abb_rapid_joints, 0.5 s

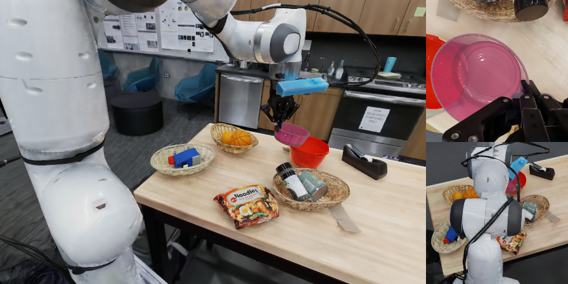R joints -12 2 0 -114 -3 120 -60, 562 -137 179, 2 -5 -100, -75 66 -5, 4. Camera -109 -322 497, 73 48 -49, 56 -83 2
MoveAbsJ [-12.3,2.4,-0.5,-114.3,-2.6,120.0,-60.3], vmax, fine, tool0;
g_MoveTo 3.6;

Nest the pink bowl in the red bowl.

MoveAbsJ [-14.3,15.9,-0.8,-95.2,0.3,111.8,-65.5], vmax, fine, tool0;
g_MoveTo 0.0;
